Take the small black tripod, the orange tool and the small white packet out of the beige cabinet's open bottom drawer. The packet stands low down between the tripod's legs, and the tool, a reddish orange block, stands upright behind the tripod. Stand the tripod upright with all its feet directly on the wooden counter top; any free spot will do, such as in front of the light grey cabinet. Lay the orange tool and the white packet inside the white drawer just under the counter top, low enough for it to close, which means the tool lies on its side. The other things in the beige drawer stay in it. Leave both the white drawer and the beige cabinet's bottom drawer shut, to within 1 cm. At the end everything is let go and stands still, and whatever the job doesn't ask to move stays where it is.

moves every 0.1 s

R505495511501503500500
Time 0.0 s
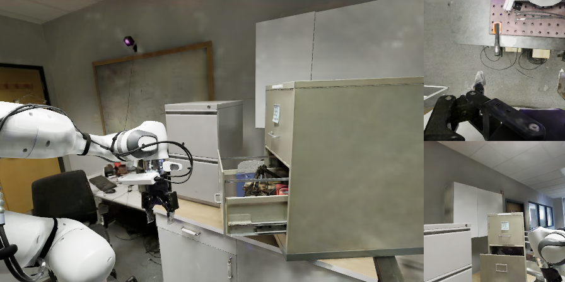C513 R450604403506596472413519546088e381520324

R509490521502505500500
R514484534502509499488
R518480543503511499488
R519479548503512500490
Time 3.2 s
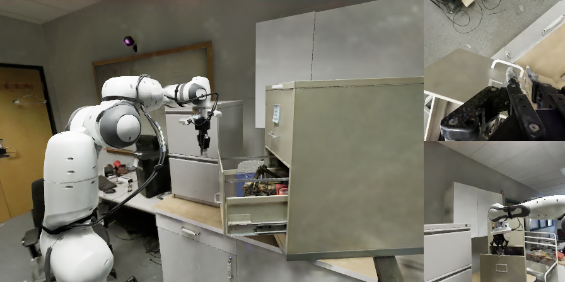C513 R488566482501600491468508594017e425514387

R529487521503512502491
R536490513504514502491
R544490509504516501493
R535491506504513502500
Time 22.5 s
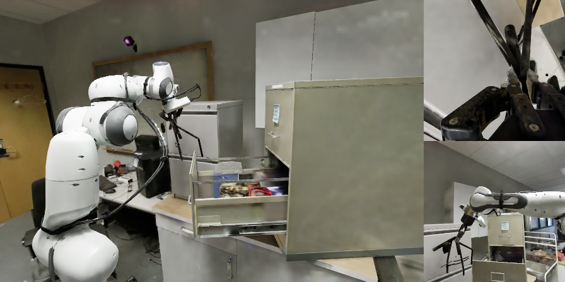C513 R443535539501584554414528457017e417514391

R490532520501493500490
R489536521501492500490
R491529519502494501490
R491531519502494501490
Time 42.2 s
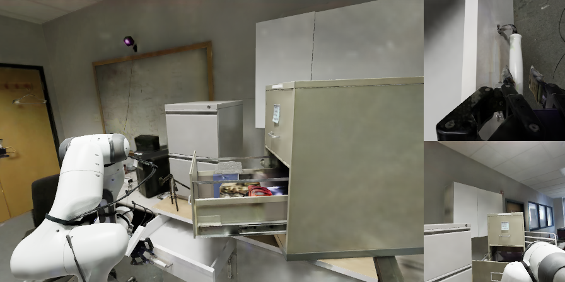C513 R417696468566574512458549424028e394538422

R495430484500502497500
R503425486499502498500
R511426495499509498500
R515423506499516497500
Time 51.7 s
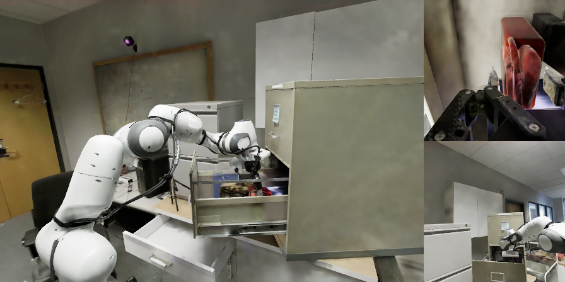C513 R550612471521598499500501600055e442527400

R508503505502497499460
R507503502501498499460
R506503502500499499460
R506503502500500499460
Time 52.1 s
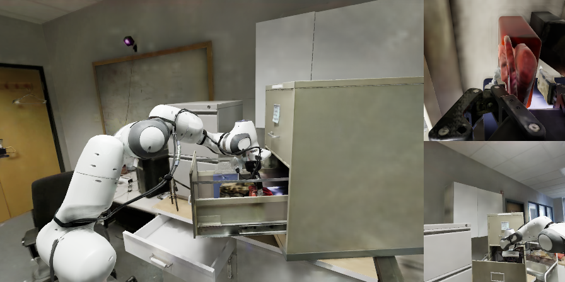C513 R551612472522598500498500600047e442527400

R505503502500500499460
R505503502
R505503502
R504503502
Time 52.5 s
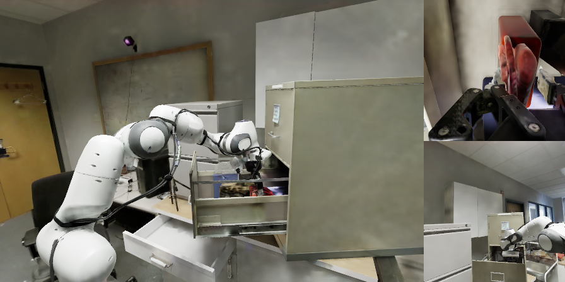C513 R551612472522598501498500600047e442527400

R503503501
R502491501
R501478501
R498461502
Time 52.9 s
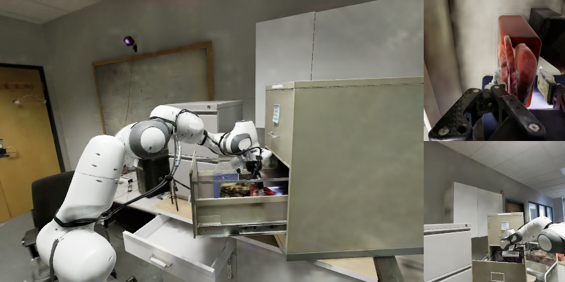C513 R552612472522597501498500600047e442527400

R494444502
R489423504
R484409504
R484423501
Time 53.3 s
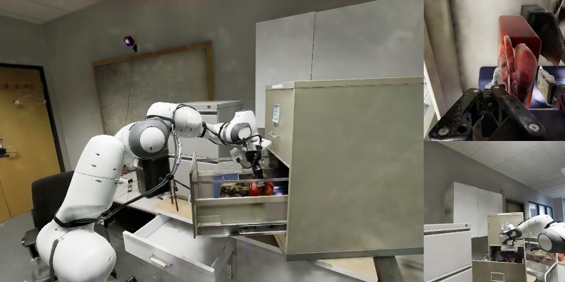C513 R551599475522598501498499600047e442527400

R483430498
R484438497
R487453496
R489463495
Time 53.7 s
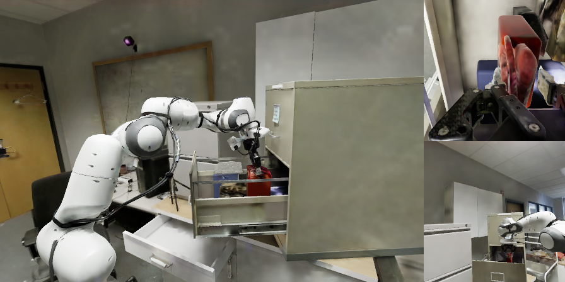C513 R549588476521598502497498600047e441525399

R491472494
R491476493
R492477493
R492477493
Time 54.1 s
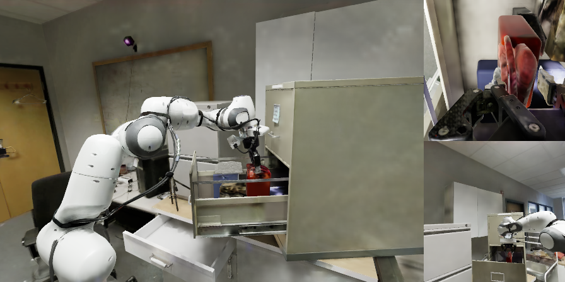C513 R549585476521598502497499600047e441525399

R493478494
R494483494
R496491496
R499498497
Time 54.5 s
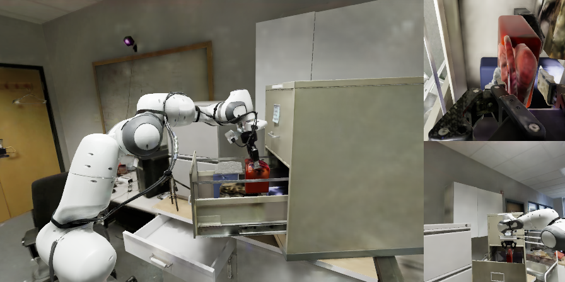C513 R547579474522597501497500600047e440524397

R501504499
R501506499
R501506500
R501505501
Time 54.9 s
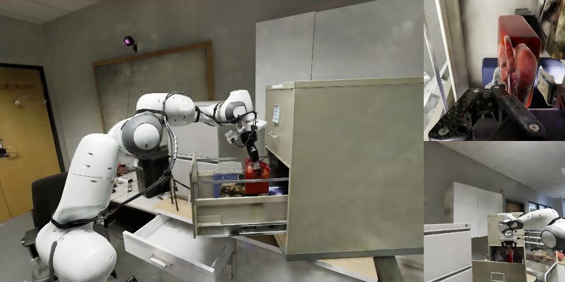C513 R547580474522598500498500600047e439524397

R502503501
R502501502
R503500502
R503500502
R503500502
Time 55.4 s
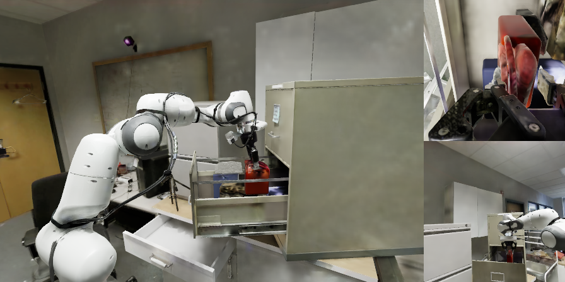C513 R547581474522598500498501600047e439524397

R502500502
R501500502
hold
hold
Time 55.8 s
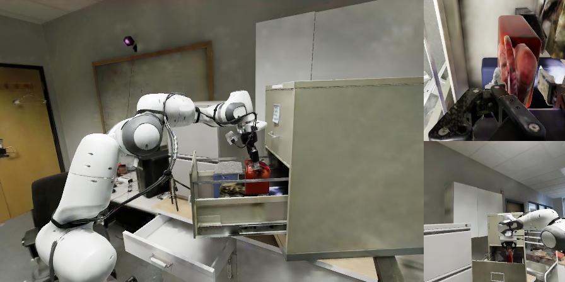C513 R547581474522597500498500600047e439524397

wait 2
R499487500
R497474500
R484456500499499499490
R470443498497498499490
R452438497495497500490
